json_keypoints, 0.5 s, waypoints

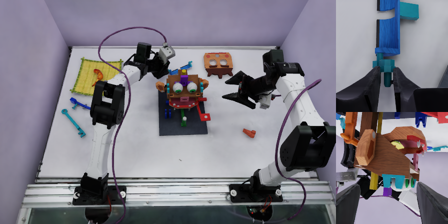R 344 -195 215, 24 52 -82, -96 28 -11, 60. L 568 39 60, 45 -73 -51, -87 -49 -6, 15. Camera -164 54 954, 49 -2 -87, -2 -100 1
{"right": {"points": [315.3, -257.6, 312.9, 382.6, -205.7, 219.2, 306.1, -183.6, 210.8]}, "left": {"points": [514.2, 126.8, 121.0, 552.8, 30.2, 58.6, 583.5, 47.5, 60.8]}}

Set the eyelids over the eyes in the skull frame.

{"right": {"points": [290.4, -239.0, 367.3, 372.3, -144.7, 347.1, 314.4, -140.8, 291.1]}, "left": {"points": [477.5, 137.7, 250.4, 510.5, 33.7, 199.6, 527.1, 43.5, 194.2]}}
